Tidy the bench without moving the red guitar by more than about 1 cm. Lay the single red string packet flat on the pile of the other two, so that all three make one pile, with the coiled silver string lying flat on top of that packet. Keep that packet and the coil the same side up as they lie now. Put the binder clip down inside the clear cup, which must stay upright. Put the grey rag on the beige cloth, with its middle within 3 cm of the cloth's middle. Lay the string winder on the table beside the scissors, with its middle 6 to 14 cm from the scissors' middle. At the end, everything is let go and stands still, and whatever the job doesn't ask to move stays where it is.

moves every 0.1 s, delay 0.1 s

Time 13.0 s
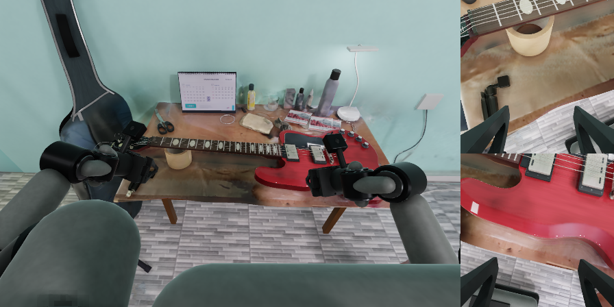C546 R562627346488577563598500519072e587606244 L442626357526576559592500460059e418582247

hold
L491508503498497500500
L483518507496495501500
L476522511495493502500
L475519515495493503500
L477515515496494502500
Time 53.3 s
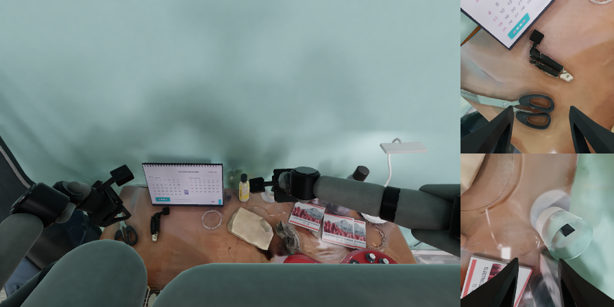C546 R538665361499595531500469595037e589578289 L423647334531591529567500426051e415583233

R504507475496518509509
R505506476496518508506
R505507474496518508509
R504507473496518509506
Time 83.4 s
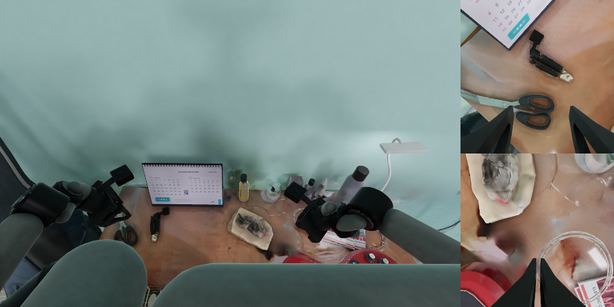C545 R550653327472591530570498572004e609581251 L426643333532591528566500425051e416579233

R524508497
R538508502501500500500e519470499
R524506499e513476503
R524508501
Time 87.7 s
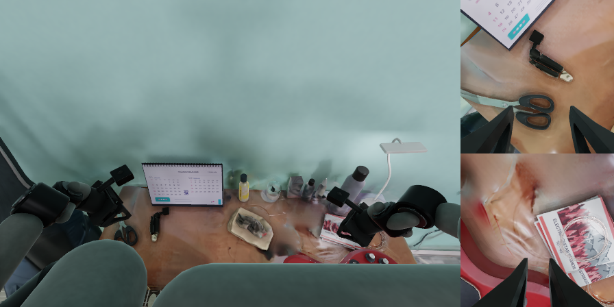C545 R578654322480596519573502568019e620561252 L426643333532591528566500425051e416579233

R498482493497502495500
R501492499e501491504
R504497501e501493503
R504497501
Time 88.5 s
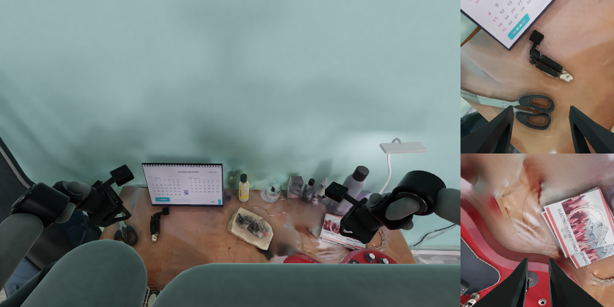C545 R577647320485598516575501566019e621557254 L426643333532591528566500425051e416579233

hold
hold
hold
hold
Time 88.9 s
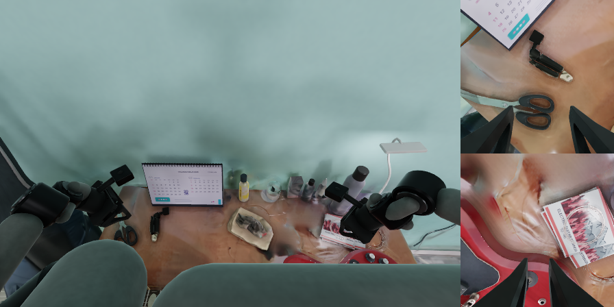C545 R577647320486598516575500566019e621557254 L426643333532591528566500425051e416579233

hold
hold
hold
hold
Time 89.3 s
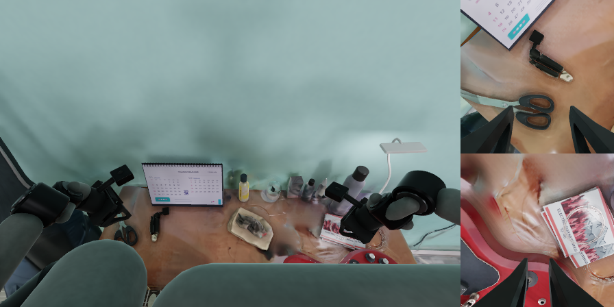C545 R577647320486598516575500566019e621557254 L426643333532591528566500425051e416579233

hold
hold
hold
hold
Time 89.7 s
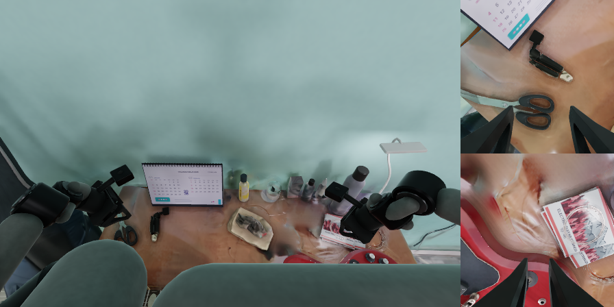C545 R577647320486598516575500566019e621557254 L426643333532591528566500425051e416579233

done
